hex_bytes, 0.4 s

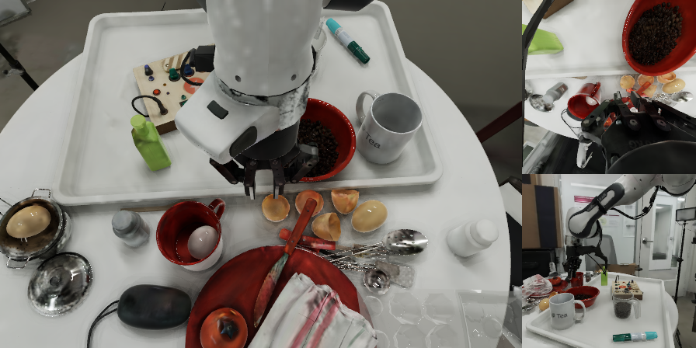R 3 443 199, 1 99 -13, 100 0 1, 29. Camera 546, 0 89 45, 100 0 0

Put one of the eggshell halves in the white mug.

8547F79FE800800800AA2
